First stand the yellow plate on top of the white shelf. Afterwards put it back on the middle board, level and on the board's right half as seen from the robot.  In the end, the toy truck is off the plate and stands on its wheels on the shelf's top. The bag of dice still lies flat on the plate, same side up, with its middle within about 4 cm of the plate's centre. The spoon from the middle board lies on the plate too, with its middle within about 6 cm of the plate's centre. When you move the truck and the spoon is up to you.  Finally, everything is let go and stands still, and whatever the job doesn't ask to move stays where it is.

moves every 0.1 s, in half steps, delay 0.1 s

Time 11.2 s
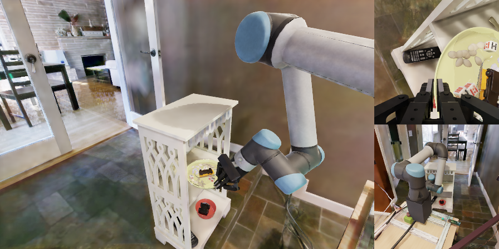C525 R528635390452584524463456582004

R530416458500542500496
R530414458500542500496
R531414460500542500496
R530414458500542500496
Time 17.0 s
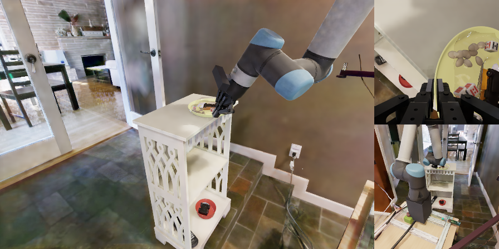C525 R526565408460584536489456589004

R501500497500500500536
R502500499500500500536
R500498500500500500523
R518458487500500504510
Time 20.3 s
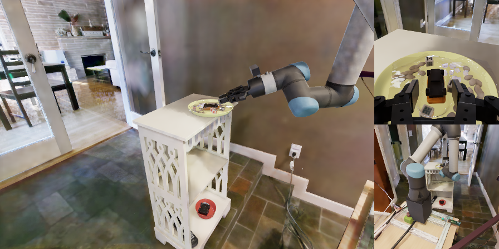C525 R534558430409537520521500598040

R492510502
R492508502
R494510501
R494508501
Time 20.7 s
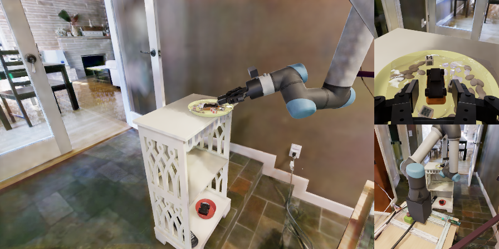C525 R532559430409537519521500598040

R494508501
R494506501500498500500
R494508501
R496506500
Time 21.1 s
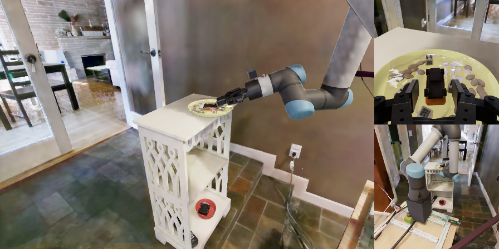C525 R531560430409537519520500598040

R496506500
R496506500
R494506501
R494506501
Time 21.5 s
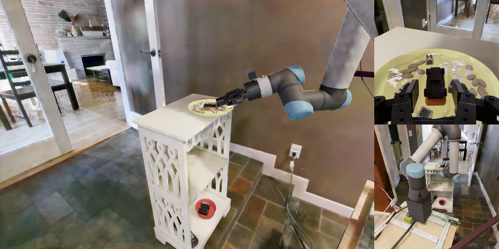C525 R531561430409537518520500598040

R496506502
R496508500
R496508500499498498500
R494506501
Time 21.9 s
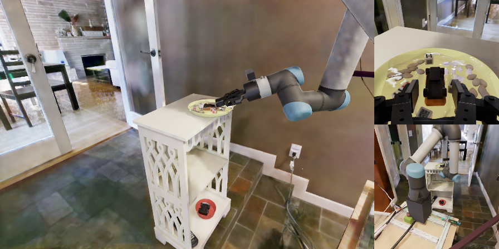C525 R530562430409537518520500598040

R496504502
hold
hold
hold
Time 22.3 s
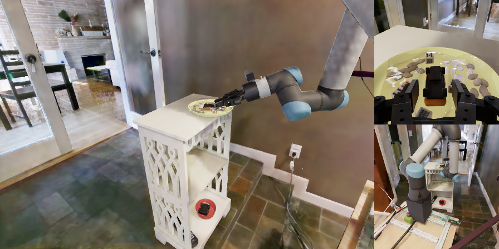C525 R530562431409537517519501598040

R500500500502500499460
R500500500500500500460
R500500500500500500463
R500500500500500500473
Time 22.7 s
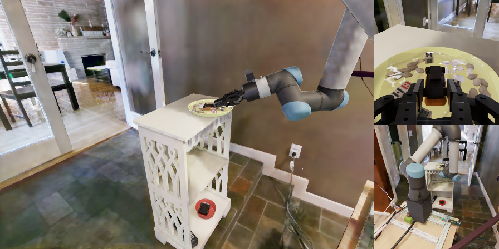C525 R530562431409538517519500598027

R500500500500500500473
R500500500500500500473
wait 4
R495460485503506505490
R488418472504512509490
R479394450507524514490
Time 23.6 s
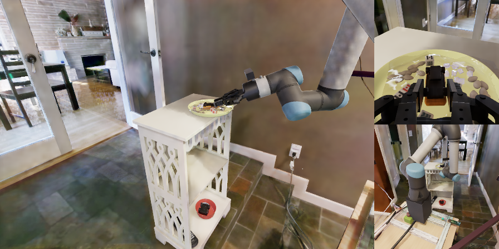C525 R529559429409536520521500598027

R474398439509530518490
R482438455506522513490
R493470481503508505490
R502496499
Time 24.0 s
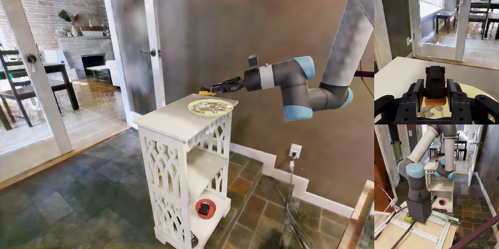C525 R525544421410527534535498594027

R502496499
hold
hold
R500498500459512516490
R500498500420524532490
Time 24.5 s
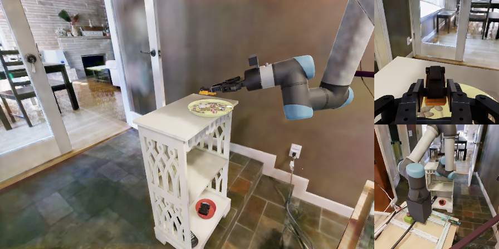C525 R525544421410527534535500594027

R500498500389534542490
R500500500388534541490
R501502502388534541490
R500502500389532542490
